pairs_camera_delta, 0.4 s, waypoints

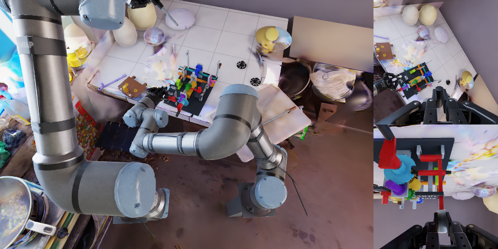R -125 -201 1117, 40 -58 71, -91 -37 21, 17. L -96 -375 599, 18 -16 97, 72 -65 -24, 13. Camera 1068, -2 -47 -89

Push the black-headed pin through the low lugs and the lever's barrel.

R: position x=+0 y=+5 z=+9 rotation rx=+0.8 ry=+0.4 rz=-0.3 grip=-17 | L: position x=+0 y=+0 z=+0 rotation rx=+0.0 ry=+0.0 rz=+0.1 grip=-13
